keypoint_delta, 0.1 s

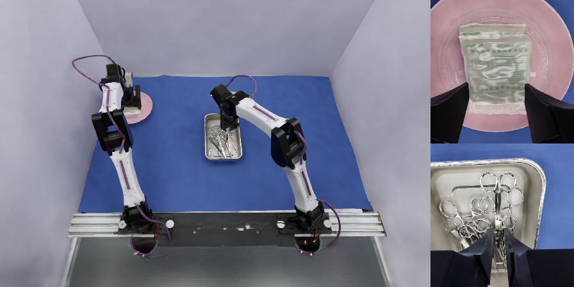R 70 899 586, 0 93 37, 100 -1 2, 17. L -388 913 708, -3 90 44, 99 -2 11, 73. Camera 952, 1 87 49, 100 -2 0

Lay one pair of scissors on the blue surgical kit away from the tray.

R498515501506498506497498504 L500502501455497505537495513
